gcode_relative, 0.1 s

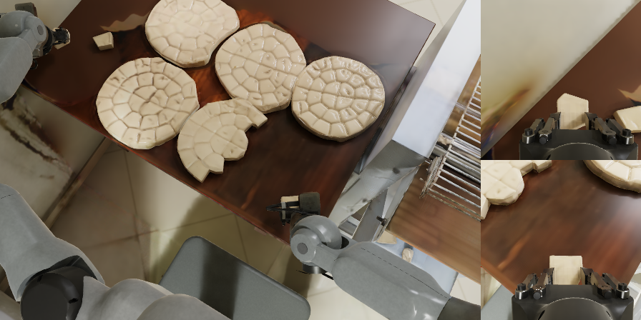R 418 -27 67, 34 26 -90, 59 -81 -1, 39. L 509 788 76, 41 35 -84, 64 -76 -1, 36. Camera 133 -38 1217, 27 16 -95, 51 -86 0

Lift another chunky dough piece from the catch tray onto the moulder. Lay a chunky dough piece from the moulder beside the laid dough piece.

T1 G91 G1 X0.4 Y0.3 Z-0.2 A0.0 B0.0 C0.0 S36.7
T2 G91 G1 X0.0 Y0.0 Z0.0 A0.0 B0.0 C0.0 S34.3
